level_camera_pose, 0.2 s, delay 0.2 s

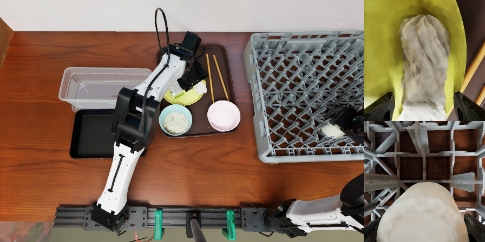R 549 708 236, 26 90 34, 73 5 -68, 64. L 59 761 431, 35 92 17, 81 -39 44, 52. Camera 792, 0 94 33, 100 0 0
R637677309526590534573505432064 L515690358535592517581461544052

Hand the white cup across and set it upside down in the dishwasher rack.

R637677309525591534573506432080 L515691358535592517581461543012
